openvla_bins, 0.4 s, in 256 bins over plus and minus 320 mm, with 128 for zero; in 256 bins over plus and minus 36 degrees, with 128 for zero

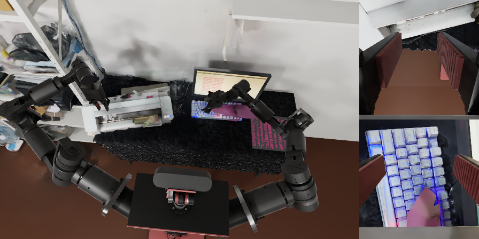R 161 -103 1462, -33 8 94, 22 -96 16, 75. L -438 -65 1258, -2 46 89, 100 9 -3, 40. Camera 1352, 2 -46 -89

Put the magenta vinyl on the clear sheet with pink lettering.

157 132 135 121 143 137 226 128 128 128 128 128 128 120
